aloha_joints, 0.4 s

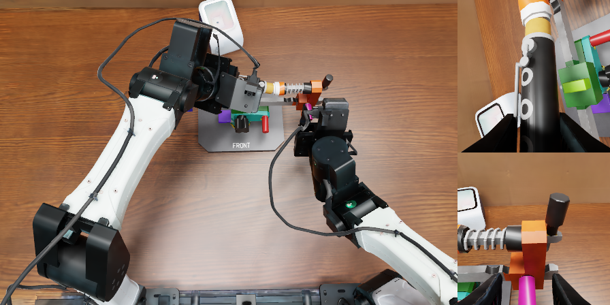R joints 28 74 30 21 27 11, 369 -139 177, 95 -1 -32, -1 -100 -1, 37. L joints -21 102 89 -38 18 85, 422 28 209, 44 -51 -74, -76 22 -61, 31. Camera 49 44 896, 31 -1 -95, -2 -100 0
[-0.361, 1.778, 1.550, -0.666, 0.317, 1.484, 0.32, 0.488, 1.294, 0.521, 0.370, 0.477, 0.188, 0.38]

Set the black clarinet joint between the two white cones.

[-0.356, 1.775, 1.545, -0.664, 0.317, 1.483, 0.00, 0.455, 1.340, 0.526, 0.388, 0.435, 0.175, 0.39]
